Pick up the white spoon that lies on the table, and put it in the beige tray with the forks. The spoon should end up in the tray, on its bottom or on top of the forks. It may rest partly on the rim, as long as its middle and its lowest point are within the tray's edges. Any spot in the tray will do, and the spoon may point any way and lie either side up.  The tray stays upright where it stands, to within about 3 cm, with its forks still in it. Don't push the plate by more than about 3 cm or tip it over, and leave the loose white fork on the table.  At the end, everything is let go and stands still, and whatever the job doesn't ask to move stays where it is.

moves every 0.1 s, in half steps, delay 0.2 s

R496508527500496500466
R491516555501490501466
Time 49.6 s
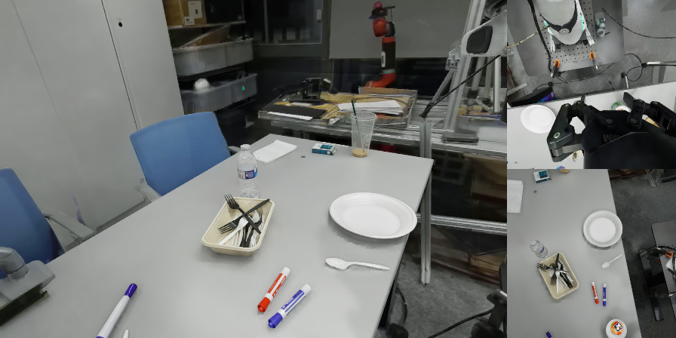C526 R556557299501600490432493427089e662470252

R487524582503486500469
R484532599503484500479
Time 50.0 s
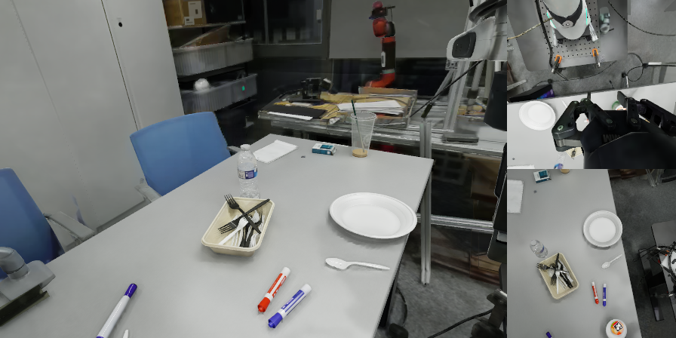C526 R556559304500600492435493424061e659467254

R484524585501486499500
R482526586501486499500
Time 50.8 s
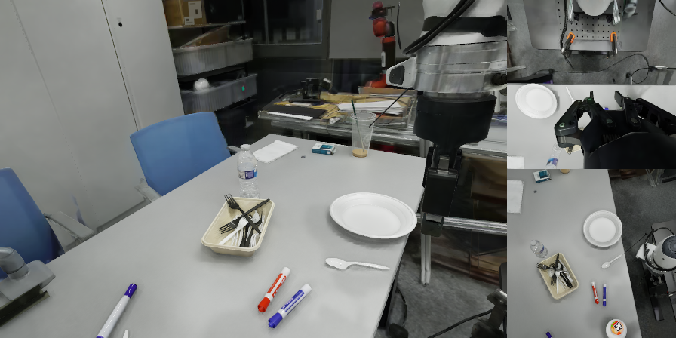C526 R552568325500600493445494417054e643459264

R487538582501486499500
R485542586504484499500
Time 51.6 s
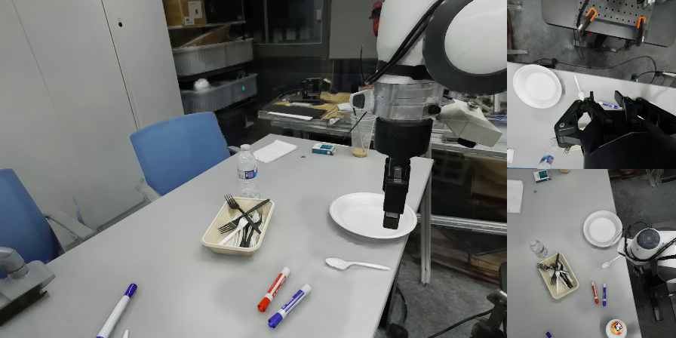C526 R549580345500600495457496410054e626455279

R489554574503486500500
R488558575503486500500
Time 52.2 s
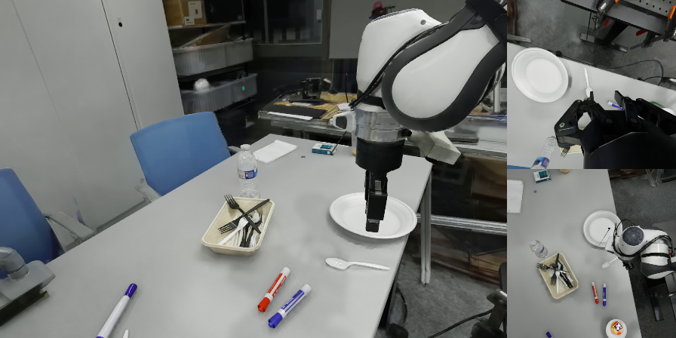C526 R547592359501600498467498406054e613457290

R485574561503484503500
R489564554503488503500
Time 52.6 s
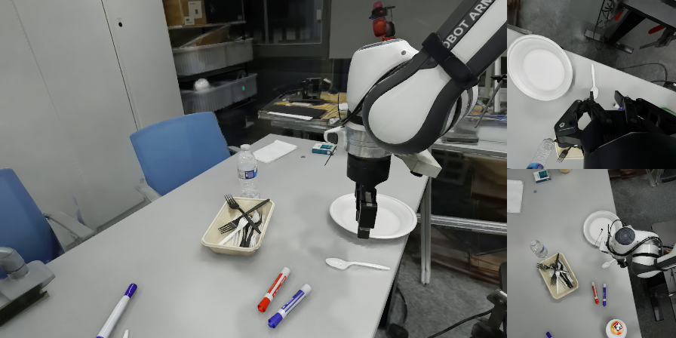C526 R545603366501600499474499403054e603461299

R489546534
R489540528
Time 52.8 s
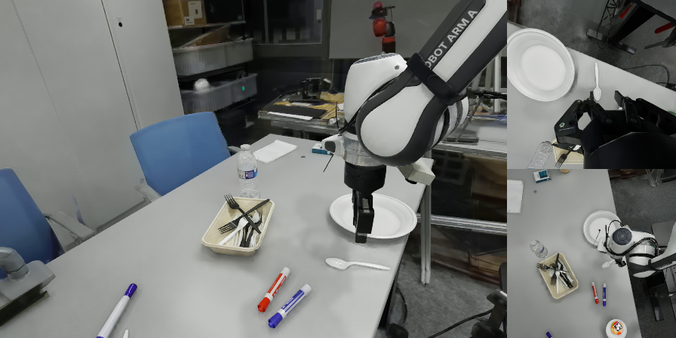C526 R545607369501600499476500403054e599463302

R490534524
R490526521501498504500
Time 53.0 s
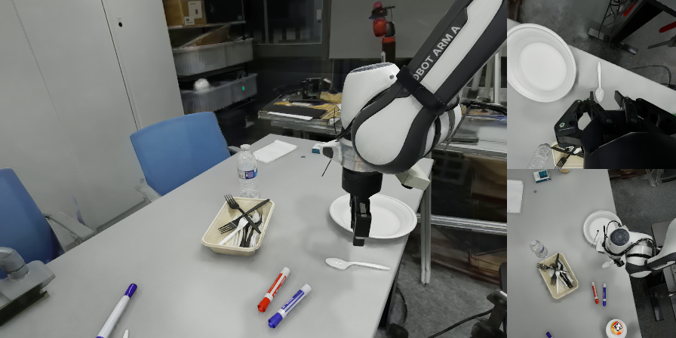C526 R545611370502600500477500403054e596465304

R492522520
R490518518
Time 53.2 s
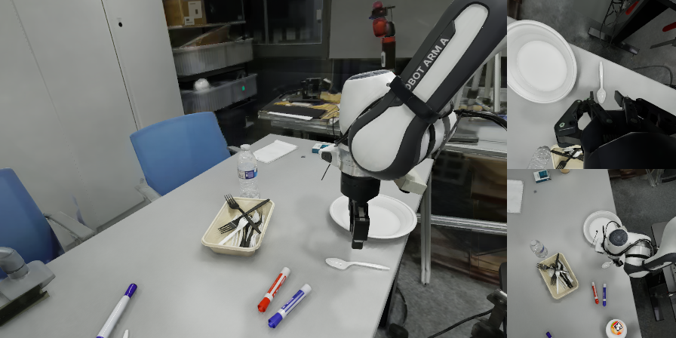C526 R545613371502600500477500403054e595466306

R492518517
R490518516499498504500
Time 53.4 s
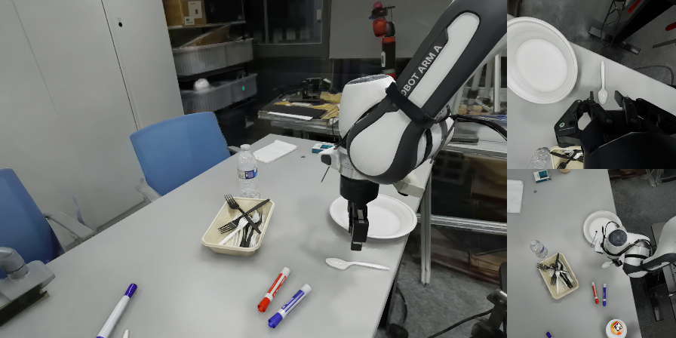C526 R545615372502600500478500402054e594467307

R490514516
R490508513
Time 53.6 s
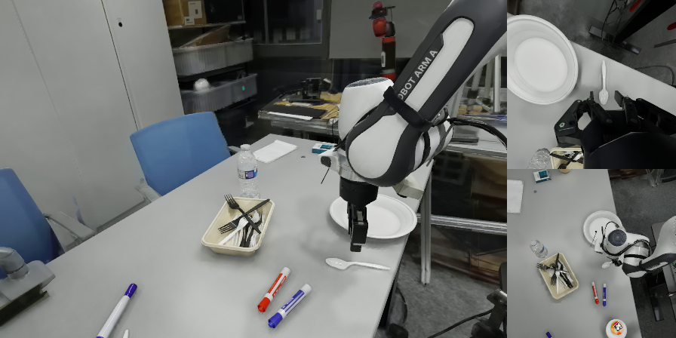C526 R545616373502600500478500402054e593468308

R492504511
R492500509
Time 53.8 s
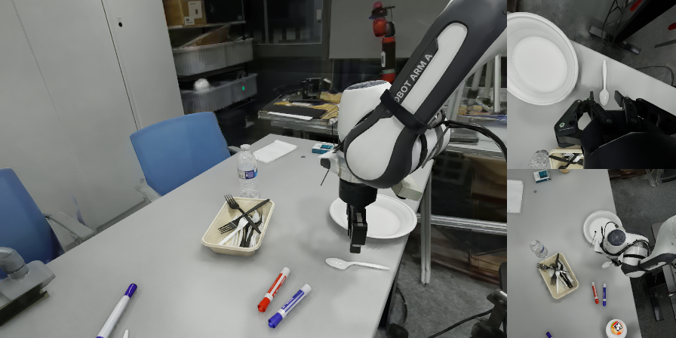C526 R545618373502600499478500402054e592468309

R492498509
R492498509
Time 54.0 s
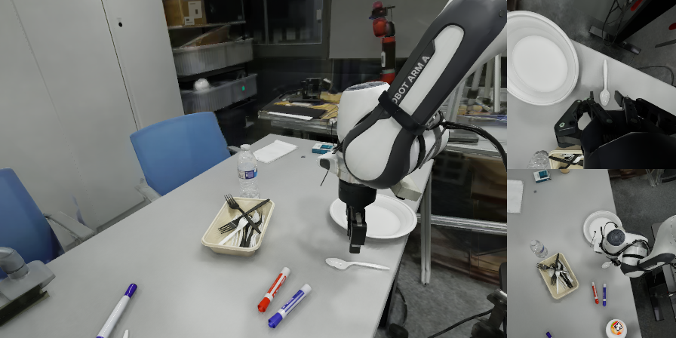C526 R545618373502600499479500402054e592469309

R494498509
R497500506
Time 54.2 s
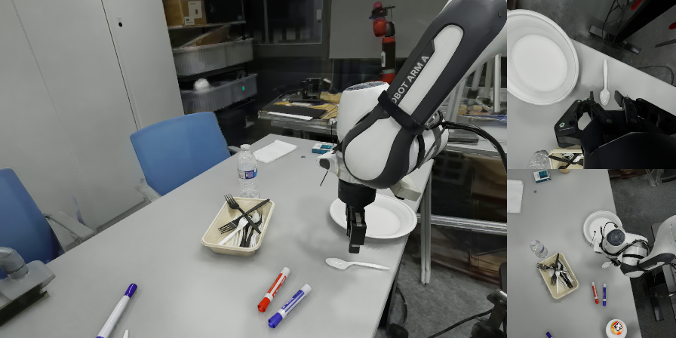C526 R544618374501600499479500402054e592469309

hold
hold
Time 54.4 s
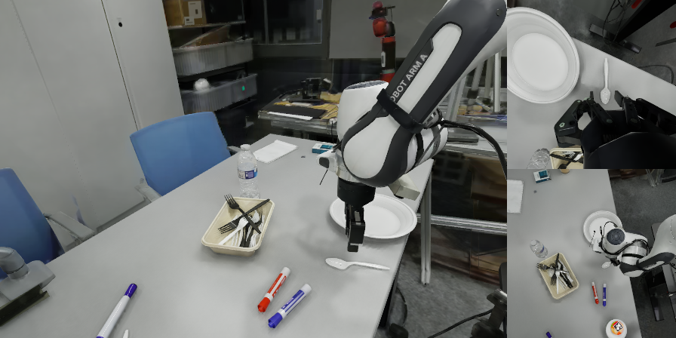C526 R544618374500600499479499402054e592469310

hold
hold
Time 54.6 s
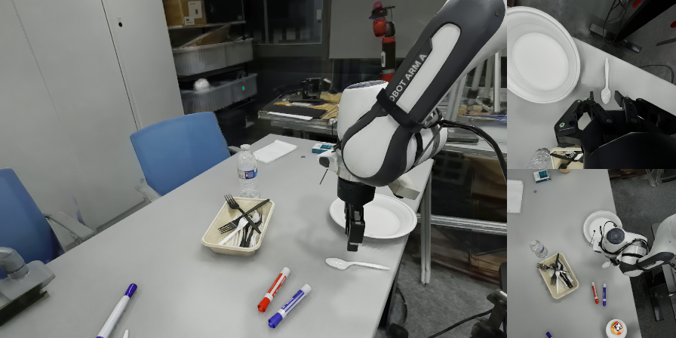C526 R544618375500600499479499402054e592469310

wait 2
R510518490
R517532480
R522542474
R521534476
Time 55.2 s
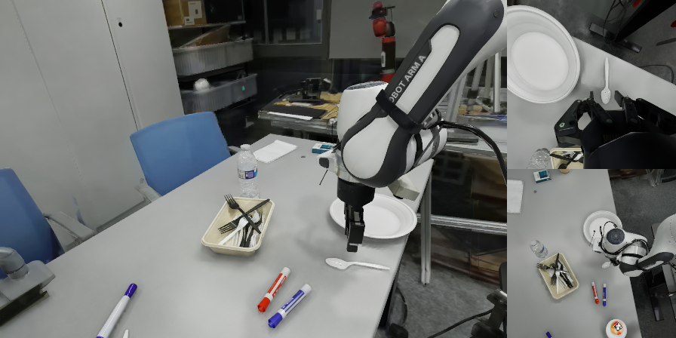C526 R544619374500600500479499402054e592469310

R518530481
R513526487500498500500
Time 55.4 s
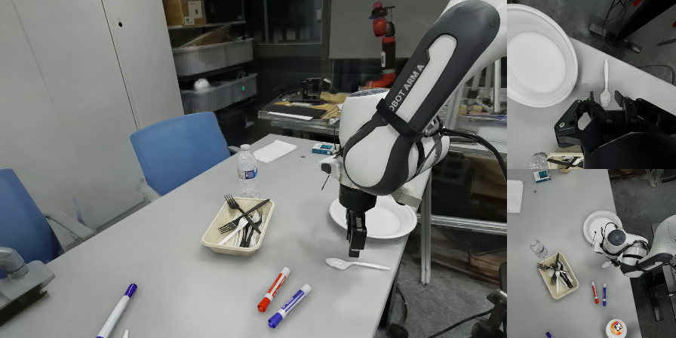C526 R545622373500600499479499402054e591470311

R510524490
R510524490
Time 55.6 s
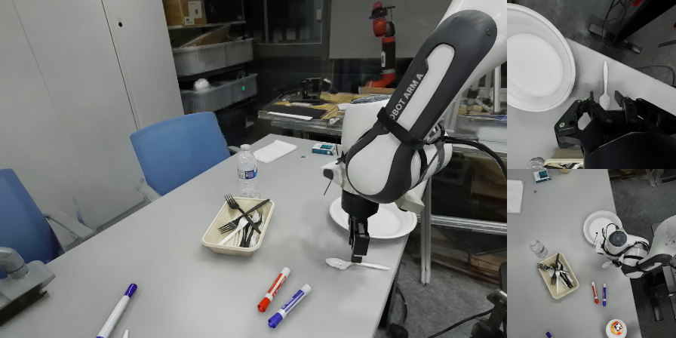C526 R546624372500600499479499402054e590471312

R508522491
R508520491
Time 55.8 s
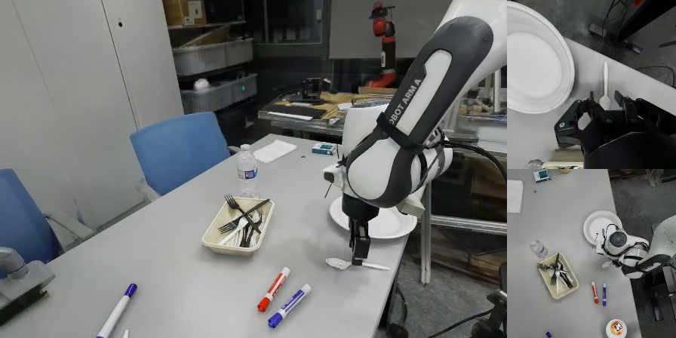C526 R546626372500600499479499402054e589472313

R508520491
R507518493
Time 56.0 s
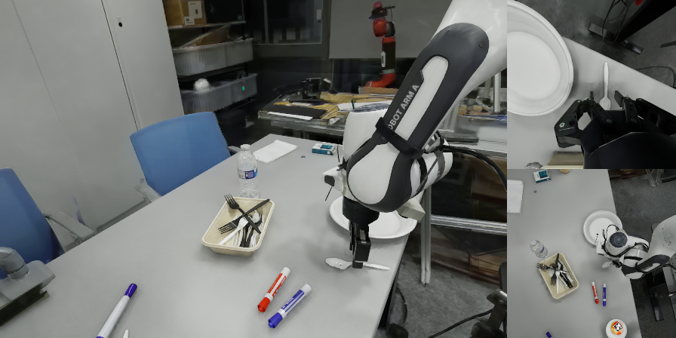C526 R546628371500600499479499402054e588473314

R507512493
R506506494
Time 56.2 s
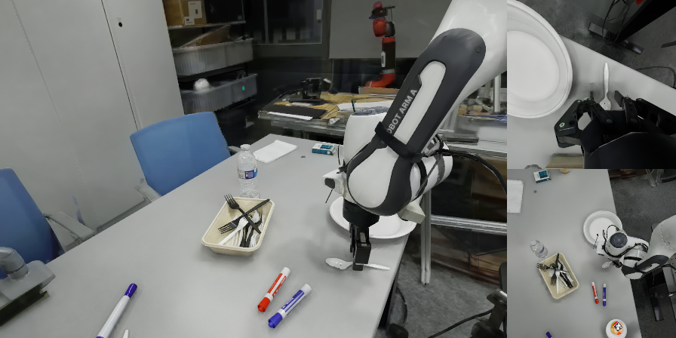C526 R547629371500600499479499402054e588474314

R506502494
R504498496
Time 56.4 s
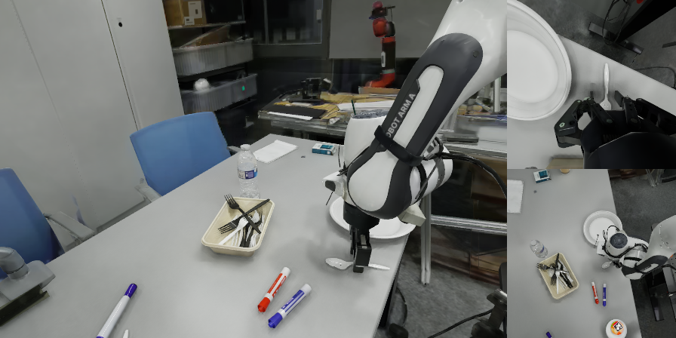C526 R547630371500600499479499402054e587474315

R504498496
R504498496
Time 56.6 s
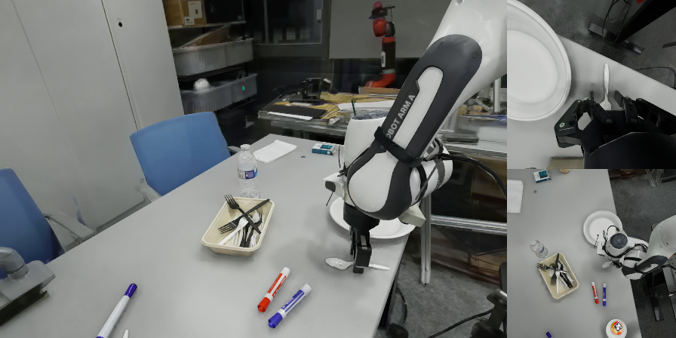C526 R547630371500600499479499402054e587474315

R504498496
R504498496
R503498497
R503496497
R501496499
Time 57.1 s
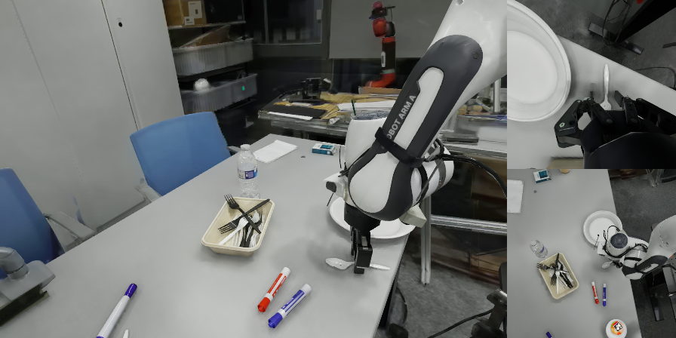C526 R547631371500600499480499402054e587474315

R501496499
R499496499
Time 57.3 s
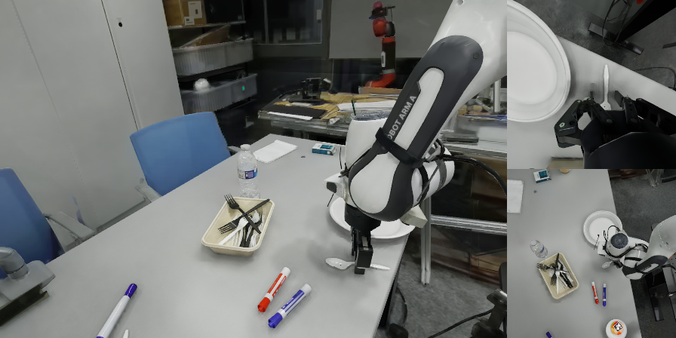C526 R547631371500600499480499402054e587474315

R499496499500500500460
R499496499500500500460
R501496499500500500460
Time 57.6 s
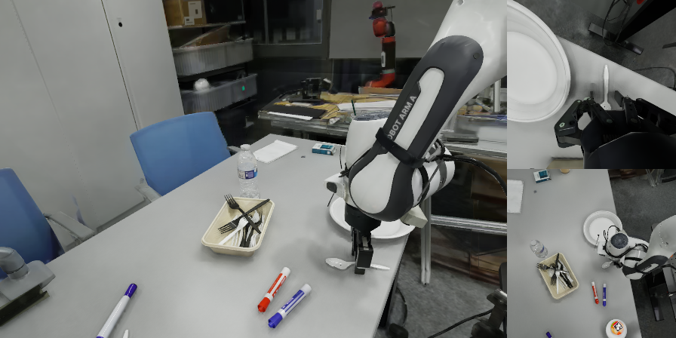C526 R547631371500600499480499402054e587474315

R501498499500500500460
R501498499500500500468
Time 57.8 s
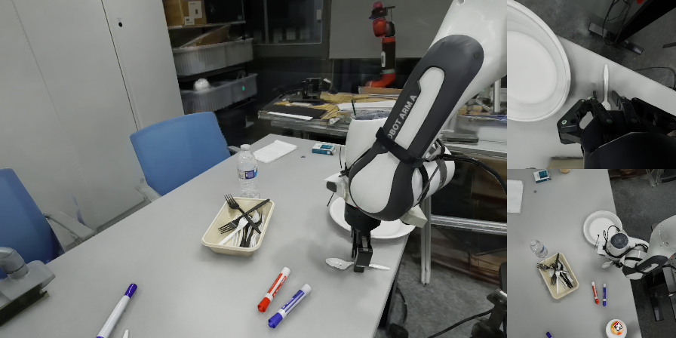C526 R547630371500600500480500402037e587474315

R500500500500500500478
R500500500500500500488
